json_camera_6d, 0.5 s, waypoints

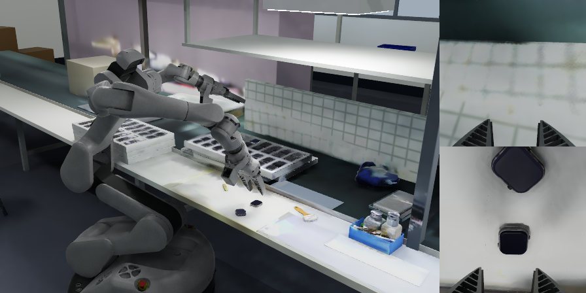R 136 160 1719, 36 64 68, -77 -21 60, 47. L 103 -231 2329, 83 32 46, -45 -11 89, 43. Camera 810, 0 -94 -34
{"right": {"position": [0.136, 0.160, 1.719], "rotation": [-0.533, 0.737, -0.415, -0.767, -0.214, 0.605], "gripper": 0.047}, "left": {"position": [0.103, -0.231, 2.329], "rotation": [-0.340, 0.939, -0.051, -0.447, -0.113, 0.887], "gripper": 0.043}}

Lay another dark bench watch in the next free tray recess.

{"right": {"position": [0.138, 0.181, 1.736], "rotation": [-0.536, 0.735, -0.415, -0.766, -0.217, 0.605], "gripper": 0.048}, "left": {"position": [0.103, -0.231, 2.329], "rotation": [-0.340, 0.939, -0.051, -0.447, -0.114, 0.887], "gripper": 0.043}}
